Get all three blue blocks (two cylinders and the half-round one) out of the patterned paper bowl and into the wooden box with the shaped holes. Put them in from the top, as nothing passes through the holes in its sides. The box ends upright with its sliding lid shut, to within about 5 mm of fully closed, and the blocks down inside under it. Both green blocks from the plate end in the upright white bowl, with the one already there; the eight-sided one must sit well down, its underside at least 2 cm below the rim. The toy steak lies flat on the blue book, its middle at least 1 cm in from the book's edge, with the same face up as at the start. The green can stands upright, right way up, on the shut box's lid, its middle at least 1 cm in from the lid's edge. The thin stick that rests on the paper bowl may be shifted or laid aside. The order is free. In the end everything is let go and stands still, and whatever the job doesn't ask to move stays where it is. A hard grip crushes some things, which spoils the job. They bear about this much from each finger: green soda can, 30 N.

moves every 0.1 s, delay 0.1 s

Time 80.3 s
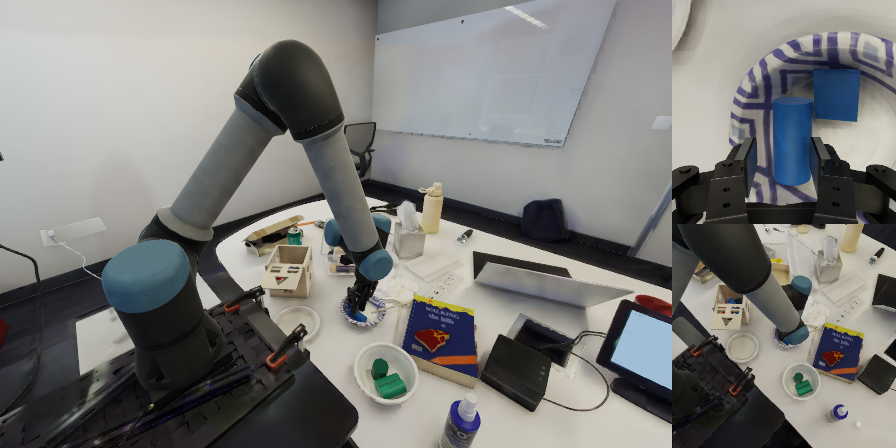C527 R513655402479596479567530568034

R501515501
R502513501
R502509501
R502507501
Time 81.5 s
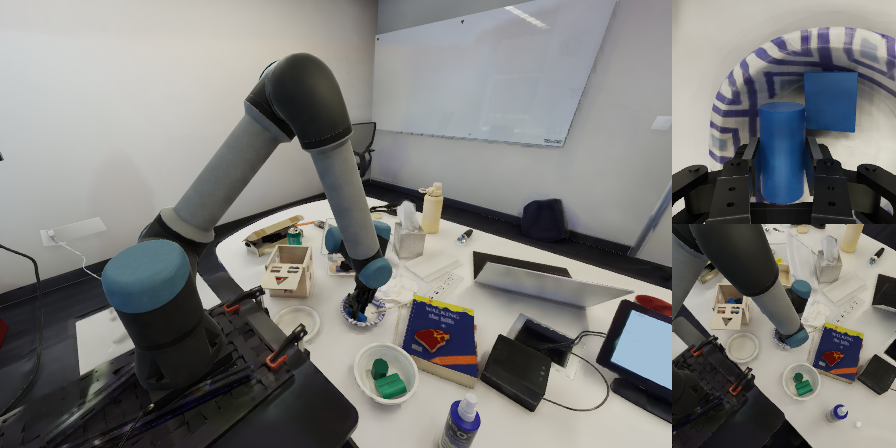C527 R513660402479596479568529567027

R500475501
R500474500
R500479500
R500484500
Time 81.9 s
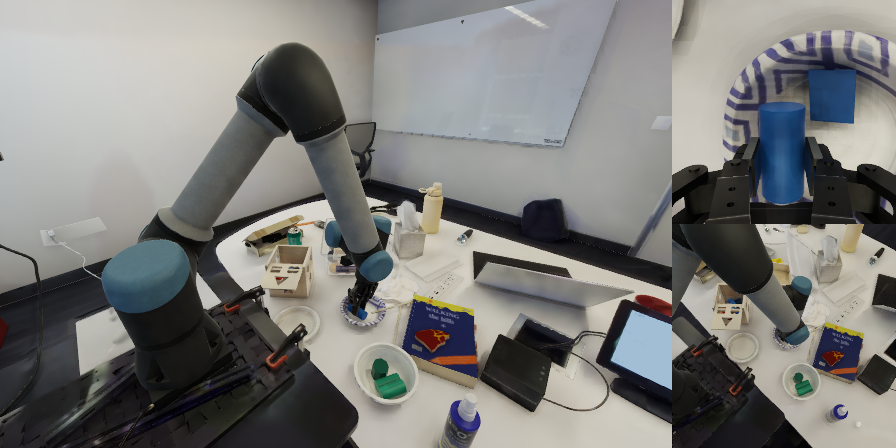C527 R513655402479596479568529567027

R500490500
R500493500
R499495500
R499496500
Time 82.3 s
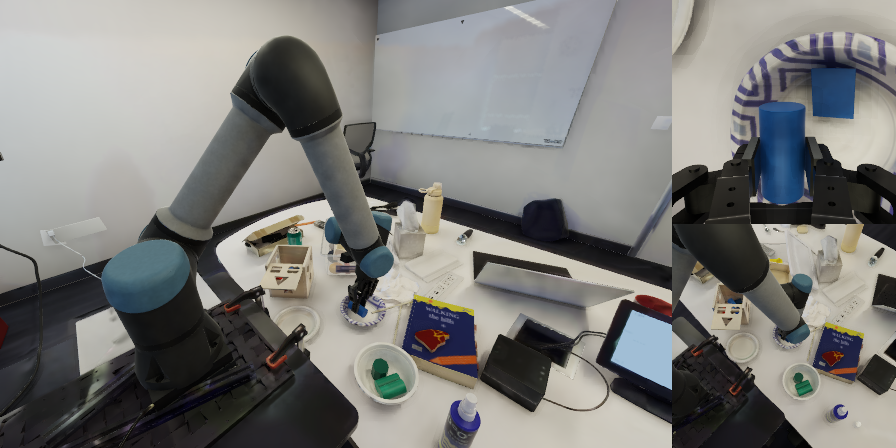C527 R513653402479596479568529567027

R499497500
R500498500
hold
hold
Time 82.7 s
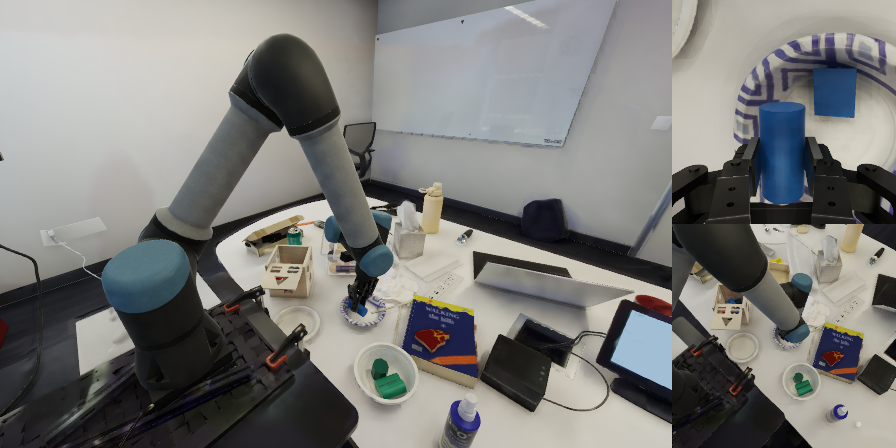C527 R513652402479596479568529567027

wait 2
R498498505
R491490517500501497490
R481479535501503492490
R467465555503506488490
R451452573505508484490
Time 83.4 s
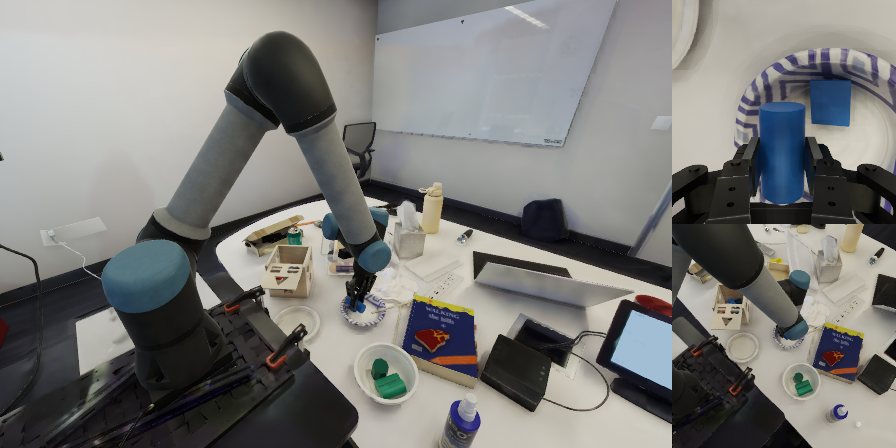C527 R511650405482596479569528567027

R433441586507511481490
R443451570507509485490
R430446572509510485490
R419443571512510485490
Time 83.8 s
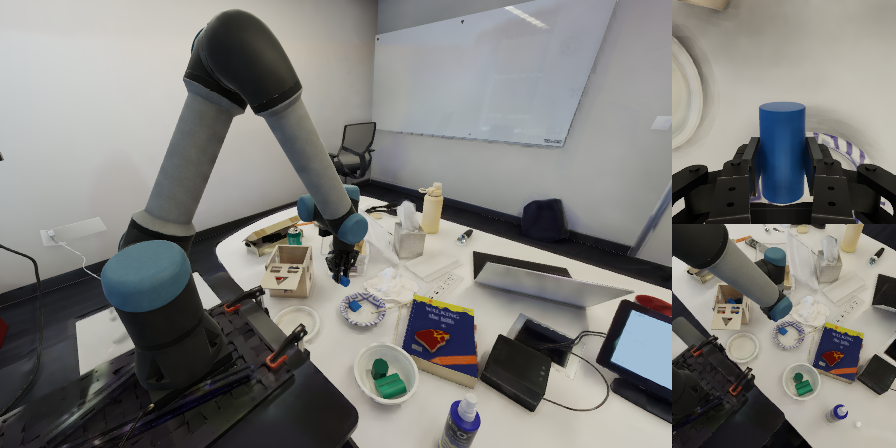C527 R499638423494599484577515563027

R405438571514511486490
R422451555512509489490
R418452549513509491490
R420455541513508493490
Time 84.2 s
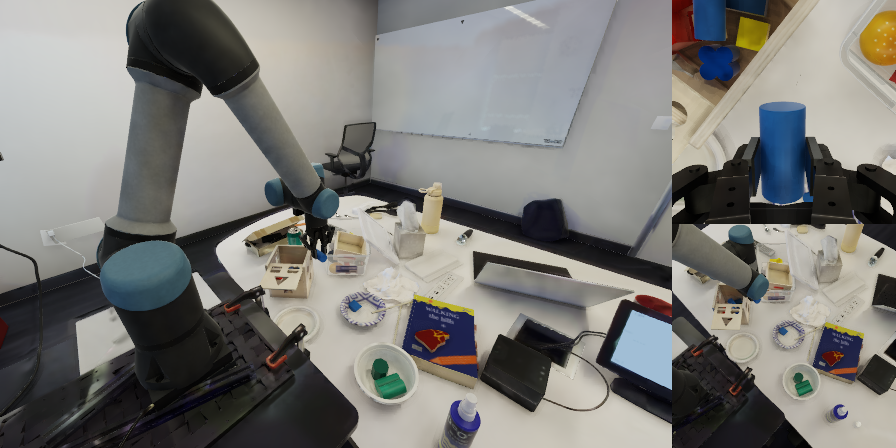C527 R480624440504600494582500557027

R424459534513508494490
R437467526511506496490
R457477517508504497490
R474486510505502499490
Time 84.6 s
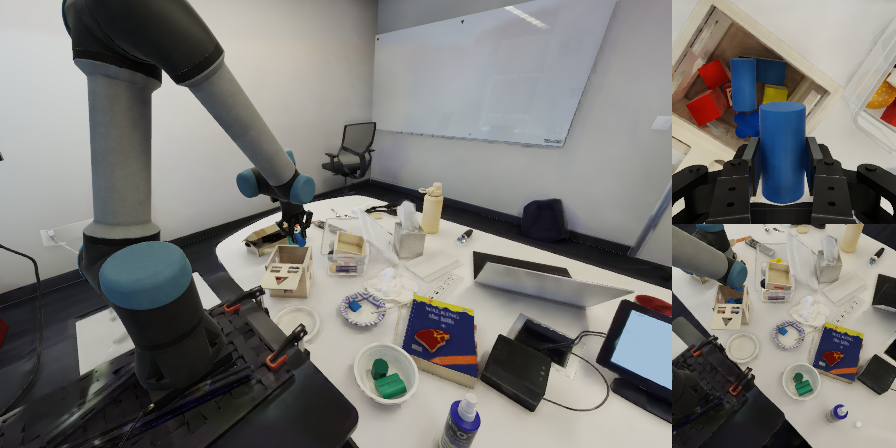C527 R462615449510599503585490551027

R487493505503501499490
R494497503
R497499502
R498499501
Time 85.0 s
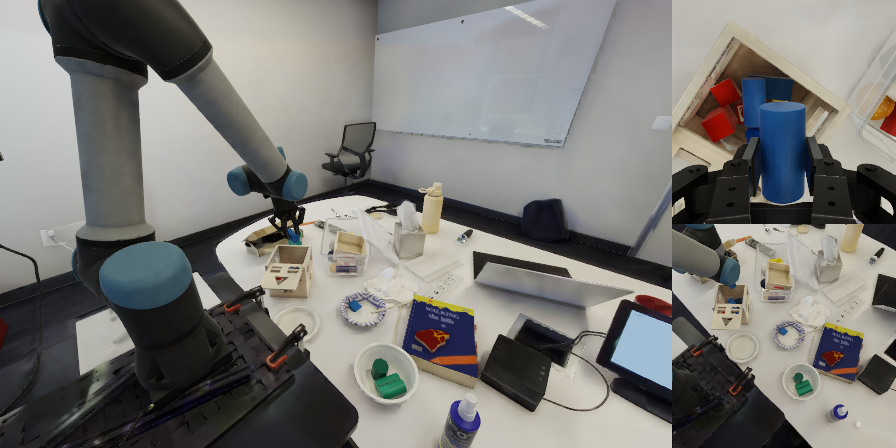C527 R458612450511599506586488550027

R499500501
hold
hold
hold
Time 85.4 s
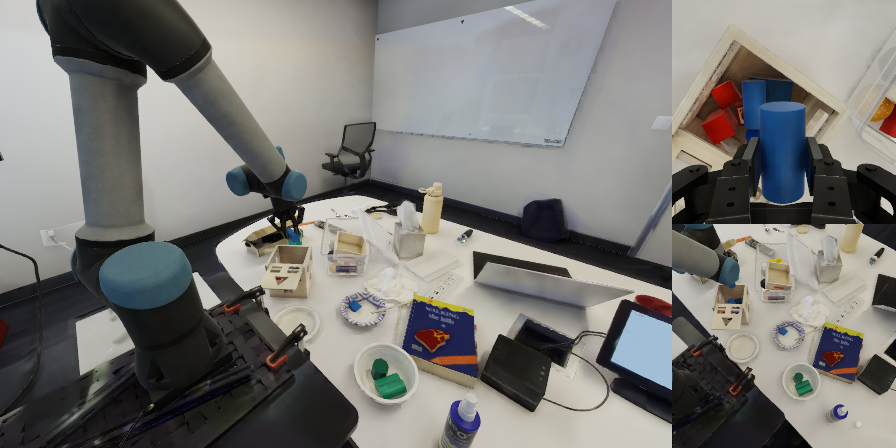C527 R457612451511599506586487549027

hold
R500506499
R500512499
R500518499
R499519500
R499521500
R499523500
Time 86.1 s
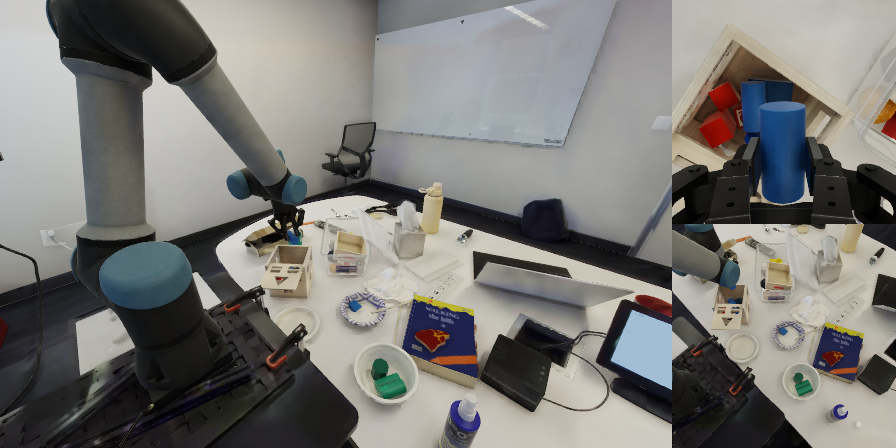C527 R457615451511599507586487549027

R499525499
R499522499
R499523499
R499523499
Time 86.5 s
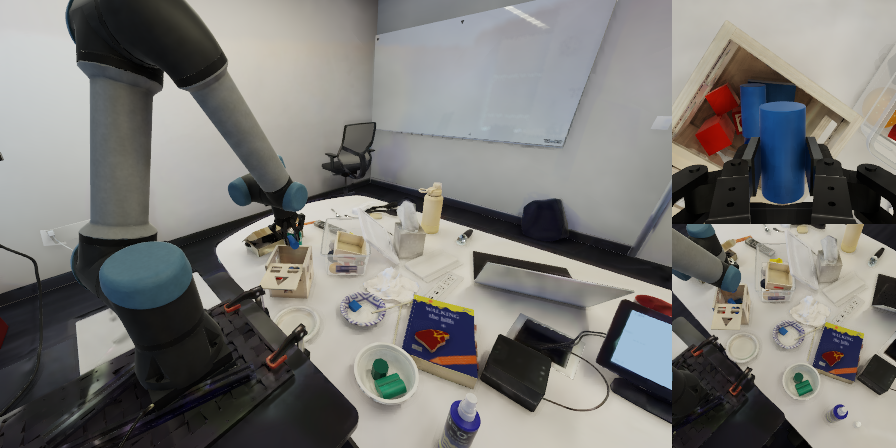C527 R457620451511599507586487549027

R499525499
R500522499
R500523499
R500523499
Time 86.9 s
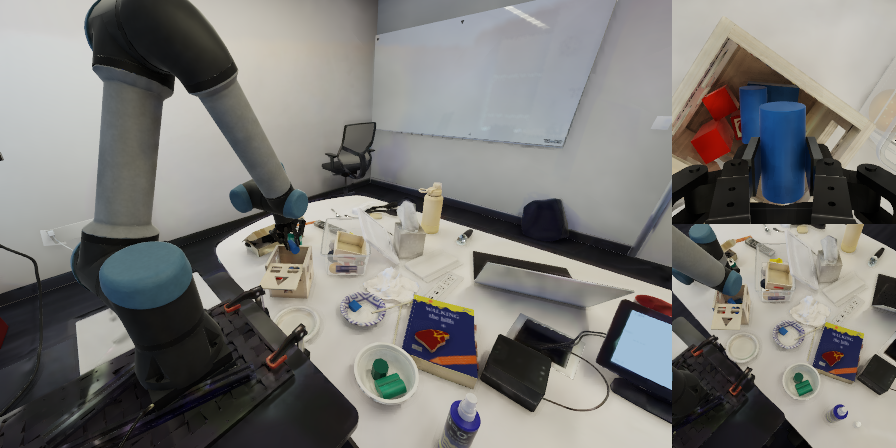C527 R457625451511599507586487549027

R500525499
R500522499
R500523499
R500523499
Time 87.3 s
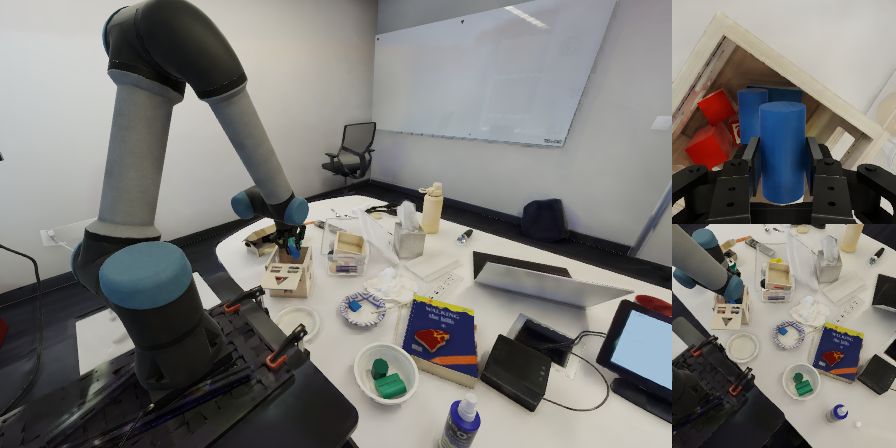C527 R457629451511599507586487549027

R499525498
R499522498
R499523498
R500523499
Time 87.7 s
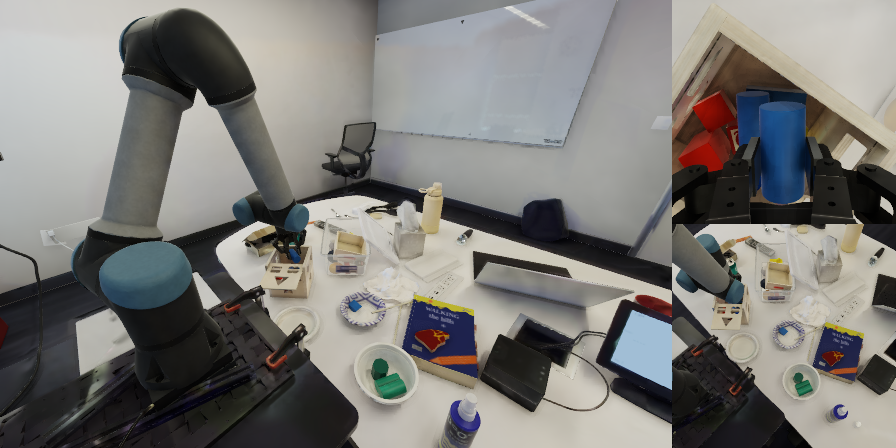C527 R457635451511599507586487549027

R500525499
R500522499
R500519499
R500515499
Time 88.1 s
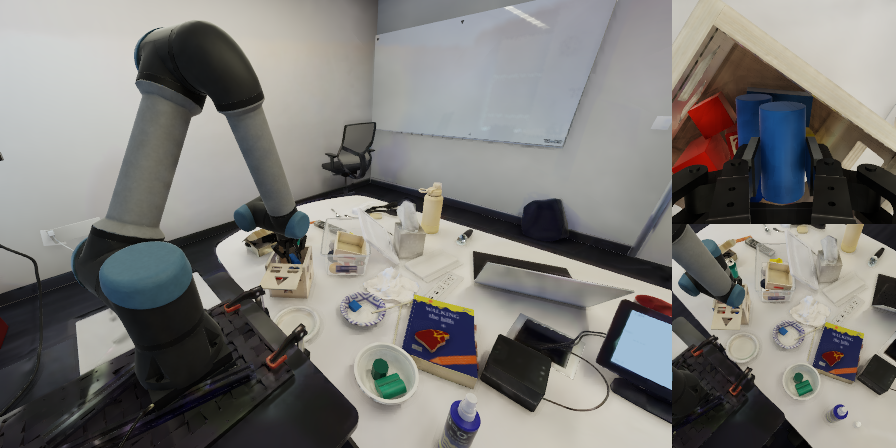C527 R457640451511599507586487549027

R500511500
R500508500
R501505500499500501514
R501504500499500501508
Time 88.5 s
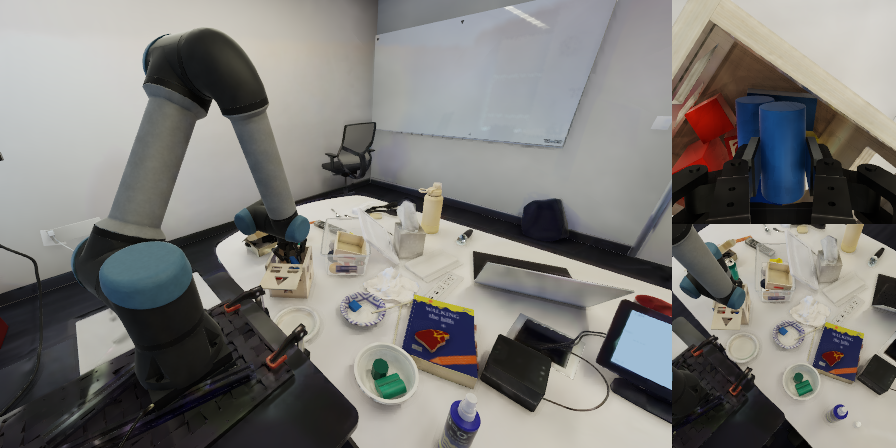C527 R457643451511599507586487549027

R501503500499500501508
R500503500500500500508
R501496499500500500508
R501490499
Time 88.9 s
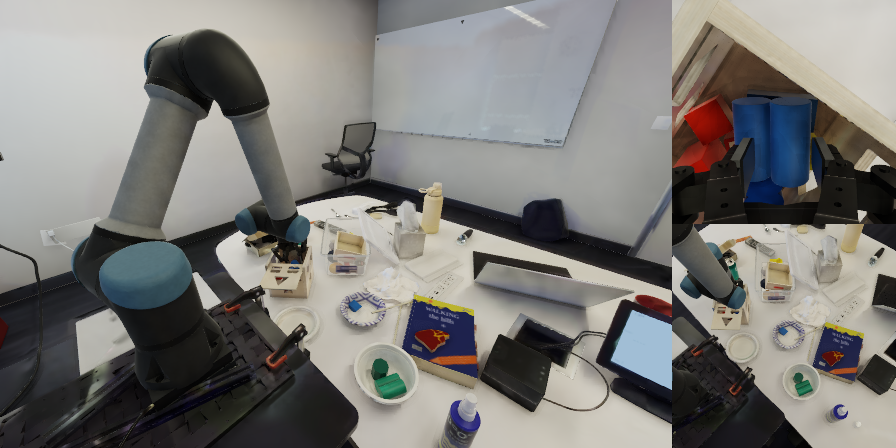C527 R457643451511599506586488550038

R501483499
R500483500
R500480500
R500478500
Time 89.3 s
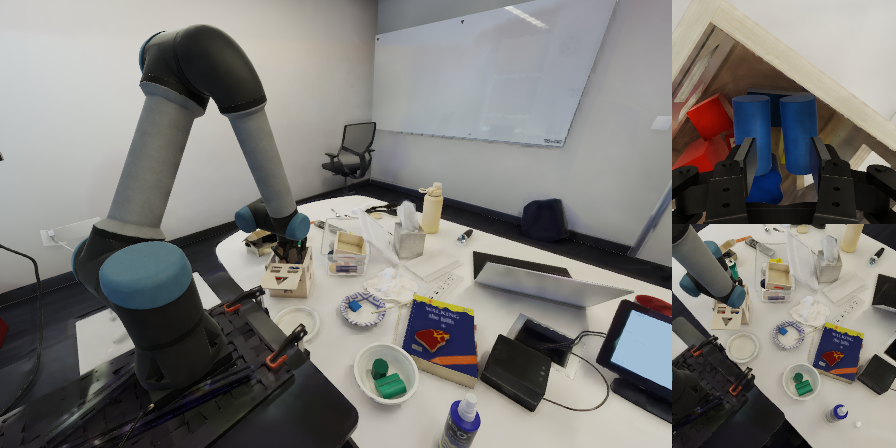C527 R457641451511599506586488550035

R500476500
R500479500
R500478500
R500477500
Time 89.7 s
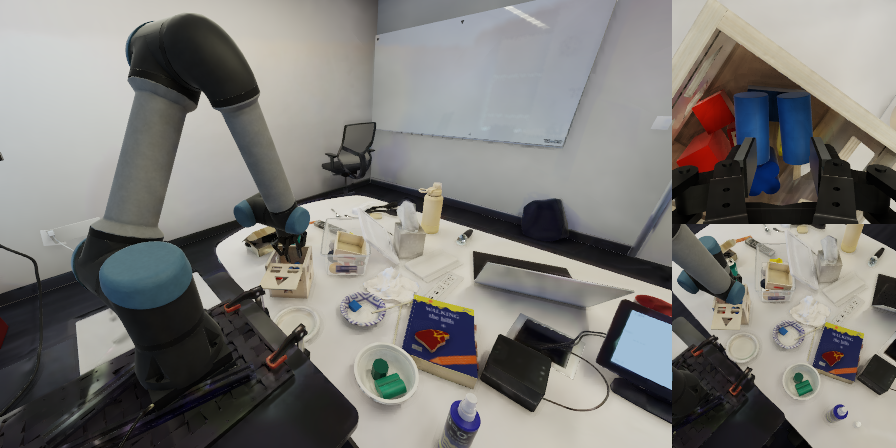C527 R457636451511599506586488550035

R500475500
R500478500
R500477500500500500524
R500476500500500500524
